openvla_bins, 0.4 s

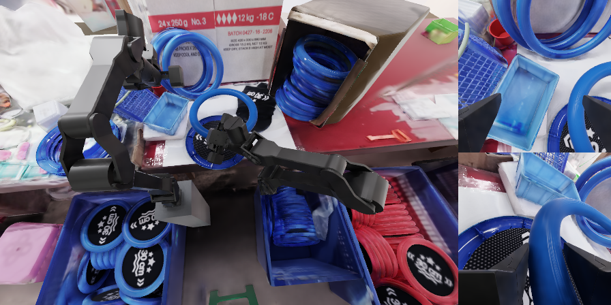R -75 -68 611, -70 -29 65, 33 -94 -6, 32. L -245 -248 553, -6 -17 98, 100 -8 5, 86. Camera 624, 1 -47 -88

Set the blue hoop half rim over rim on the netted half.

128 128 128 128 128 128 74 168 148 173 40 139 146 255
